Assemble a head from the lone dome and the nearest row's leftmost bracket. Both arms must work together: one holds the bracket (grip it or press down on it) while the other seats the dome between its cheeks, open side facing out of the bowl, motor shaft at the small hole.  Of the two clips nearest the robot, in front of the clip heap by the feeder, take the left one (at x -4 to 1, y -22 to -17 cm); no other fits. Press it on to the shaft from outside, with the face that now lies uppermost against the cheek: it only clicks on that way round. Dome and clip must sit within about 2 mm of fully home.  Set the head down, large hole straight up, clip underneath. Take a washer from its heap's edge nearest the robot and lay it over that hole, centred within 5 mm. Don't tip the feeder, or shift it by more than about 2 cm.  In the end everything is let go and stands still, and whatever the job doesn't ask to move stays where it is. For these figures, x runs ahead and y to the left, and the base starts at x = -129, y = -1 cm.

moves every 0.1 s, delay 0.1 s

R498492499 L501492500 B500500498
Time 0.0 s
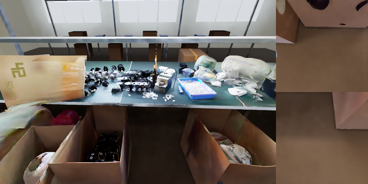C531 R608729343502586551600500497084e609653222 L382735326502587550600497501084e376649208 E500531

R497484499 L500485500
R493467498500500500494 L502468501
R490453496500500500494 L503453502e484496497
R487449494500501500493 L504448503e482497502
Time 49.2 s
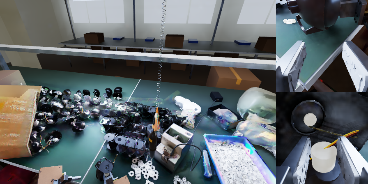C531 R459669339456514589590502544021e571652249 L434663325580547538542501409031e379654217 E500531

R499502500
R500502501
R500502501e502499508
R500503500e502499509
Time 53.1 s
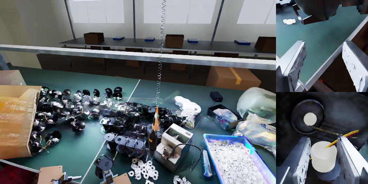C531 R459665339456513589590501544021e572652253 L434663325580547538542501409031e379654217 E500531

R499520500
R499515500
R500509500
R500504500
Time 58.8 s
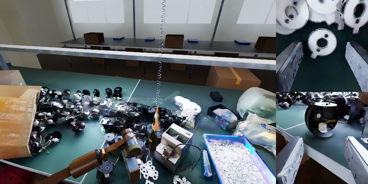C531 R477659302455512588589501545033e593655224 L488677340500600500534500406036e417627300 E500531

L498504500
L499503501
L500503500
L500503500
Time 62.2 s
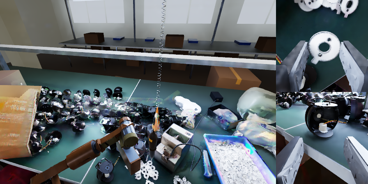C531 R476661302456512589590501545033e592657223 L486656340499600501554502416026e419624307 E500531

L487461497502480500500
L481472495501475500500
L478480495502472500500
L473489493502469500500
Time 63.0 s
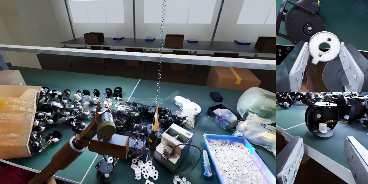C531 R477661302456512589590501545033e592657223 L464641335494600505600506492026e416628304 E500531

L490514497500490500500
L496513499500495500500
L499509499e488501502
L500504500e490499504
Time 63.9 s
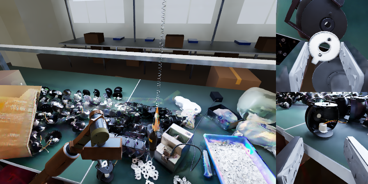C531 R477661302456512589590501545033e592657223 L462647335494600504600506501026e411631301 E500531

L501517505
L500523506
L500522504
L500519501
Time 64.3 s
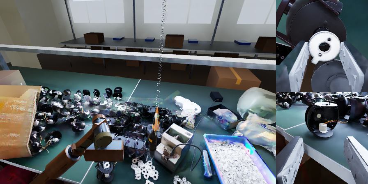C531 R477661302456512589590501545033e592657223 L462655337494600505600505501026e409633300 E500531

L499512500
L499507500e493500501
L500504500e493499503
L499502500
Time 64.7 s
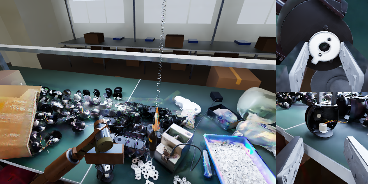C531 R476661302456512589590501545033e592657223 L462659337494600504600506501026e406634299 E500531

hold
hold
hold
hold
L500501500500500500514
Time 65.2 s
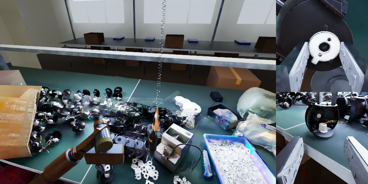C531 R477661302456512589590501545033e592657223 L462659337494600504600506501026e406634299 E500531

L500501500500500500508
hold
hold
hold
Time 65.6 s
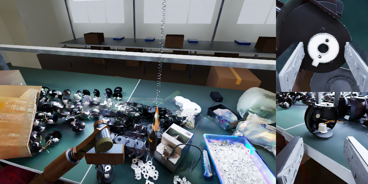C531 R477661302456512589590501545033e592657223 L462659337495600505600505501034e406634299 E500531

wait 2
L500496500
L500492500
L501480499500500500504
L501469497
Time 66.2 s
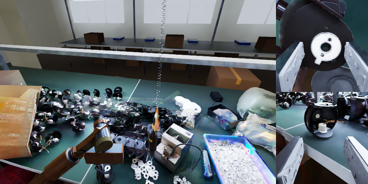C531 R476661302456512589589501545033e592657223 L461656337493600504600507501037e407632301 E500531

L501465496500500500510
L501464495500500500509
L502474496501501499505
L501484498
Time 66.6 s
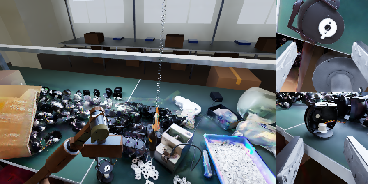C531 R477661302456512589590501545033e592657223 L462641335494600505600506501049e412628304 E500531

L500493499e499494506
Le497496505
hold
hold
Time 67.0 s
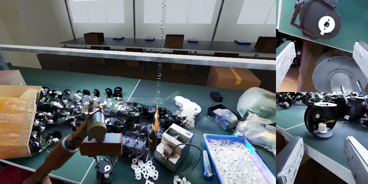C531 R477661302456512589590501545033e592657223 L462640335494600505600506501050e412627306 E500531

hold
hold
hold
hold
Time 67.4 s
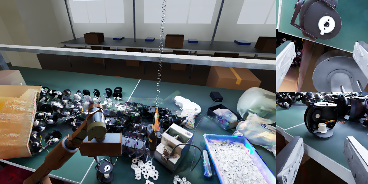C531 R476661302456512589590501545033e592657223 L462640335494600505600506501050e412627306 E500531

hold
hold
hold
hold
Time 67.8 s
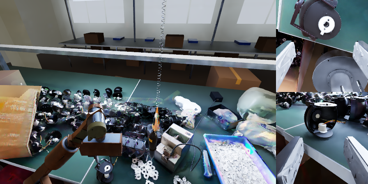C531 R477661302456512589590501545033e592657223 L462640335494600505600506501050e412627306 E500531

hold
hold
hold
hold
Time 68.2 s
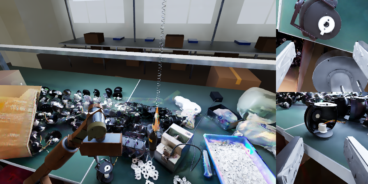C531 R477661302456512589590501545033e592657223 L462640335494600505600506501050e412627306 E500531

done
